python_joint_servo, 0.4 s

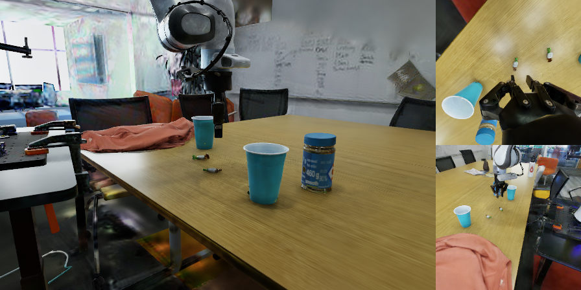R joints -9 34 -1 -121 0 157 20, 562 -89 118, 0 0 -100, 51 86 0, 37. Camera 158 -759 267, 50 83 -23, 86 -51 0
arm.servo_j([-0.151, 0.602, -0.010, -2.110, -0.001, 2.735, 0.351])
arm.gripper.move(0.037)

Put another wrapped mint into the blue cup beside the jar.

arm.servo_j([-0.124, 0.664, -0.028, -2.126, 0.038, 2.811, 0.432])
arm.gripper.move(0.036)
